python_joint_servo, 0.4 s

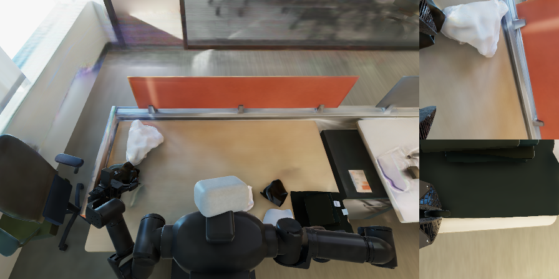R joints 119 -80 -48 -129 -163 -53 -22, 76 -563 21, 2 -38 -93, -100 2 -3, 9. L joints 11 16 45 -132 -17 55 -81, 383 440 258, 76 -32 -57, -40 -92 -1, 92. Camera -134 37 1366, 55 -1 -83, -1 -100 1
right.servo_j([2.075, -1.399, -0.836, -2.254, -2.853, -0.926, -0.381])
right.gripper.move(0.009)
left.servo_j([0.197, 0.279, 0.789, -2.312, -0.301, 0.955, -1.415])
left.gripper.move(0.092)

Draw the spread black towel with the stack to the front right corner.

right.servo_j([2.078, -1.404, -0.825, -2.272, -2.851, -0.946, -0.363])
right.gripper.move(0.000)
